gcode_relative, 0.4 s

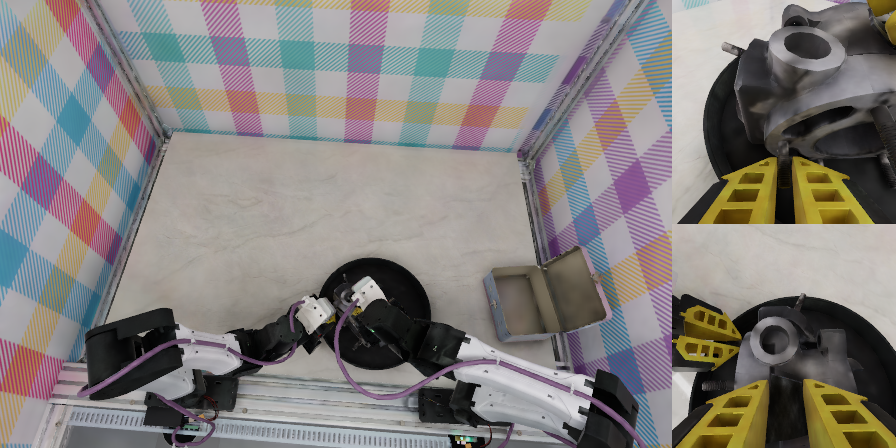R 177 -70 139, 57 42 -70, 66 -74 10, 21. L 180 8 68, 59 -67 -46, -75 -66 0, 8. Camera -90 -10 1000, 48 1 -88, 5 -100 1

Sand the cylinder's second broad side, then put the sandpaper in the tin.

T1 G91 G1 X19.3 Y-21.8 Z3.1 A3.4 B2.9 C-4.2 S16.0
T2 G91 G1 X0.0 Y0.0 Z0.0 A0.0 B0.0 C0.0 S2.7
